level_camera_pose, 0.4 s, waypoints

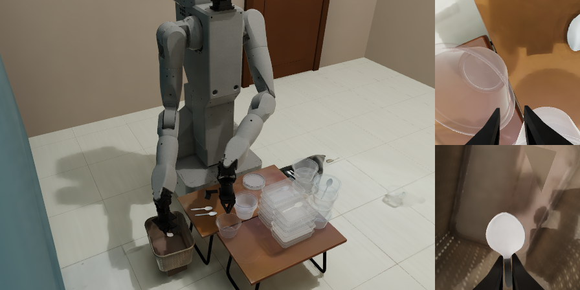R -256 1426 1324, 1 100 -2, -74 0 -68, 8. L 46 1250 1297, 3 98 -19, -9 19 98, 23. Base. Camera 1338, 0 56 83, 100 0 0
R436857581501600498426500432008 L512813574503598481491519598023 B500500500

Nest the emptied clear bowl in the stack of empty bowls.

R436868581501600498426500432000 L511815574502598481490519598024
